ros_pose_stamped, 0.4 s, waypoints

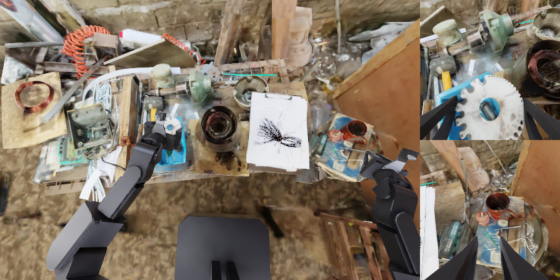R 511 -453 239, 78 -22 -58, -27 -96 0, 27. L 587 255 225, 72 -20 -66, -27 -96 0, 81. Camera 374 99 885, 25 1 -97, 4 -100 0
right_pose: {position: {x: 0.5114, y: -0.4530, z: 0.2386}, orientation: {x: 0.881, y: -0.124, z: 0.453, w: 0.062}}
right_gripper: {position: 0.0265}
left_pose: {position: {x: 0.5873, y: 0.2551, z: 0.2249}, orientation: {x: 0.903, y: -0.124, z: 0.408, w: 0.056}}
left_gripper: {position: 0.0810}

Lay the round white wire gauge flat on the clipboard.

right_pose: {position: {x: 0.5117, y: -0.4530, z: 0.2403}, orientation: {x: 0.879, y: -0.123, z: 0.456, w: 0.062}}
right_gripper: {position: 0.0273}
left_pose: {position: {x: 0.5458, y: 0.1034, z: 0.2102}, orientation: {x: 0.875, y: -0.274, z: 0.382, w: 0.117}}
left_gripper: {position: 0.0406}
